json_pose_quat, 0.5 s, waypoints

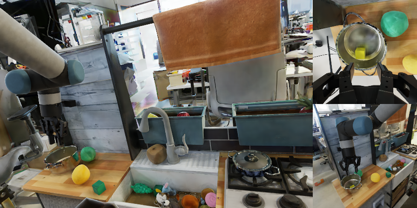R 641 393 134, -17 11 -98, -6 -99 -10, 44. Camera 179 -294 428, 86 41 -30, 37 -91 -19
{"arm": {"position": [0.641, 0.393, 0.134], "rotation": [0.051, -0.995, 0.027, 0.085], "gripper": 0.044}}

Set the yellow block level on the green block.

{"arm": {"position": [0.628, 0.418, 0.118], "rotation": [0.033, -0.993, 0.040, 0.107]}}
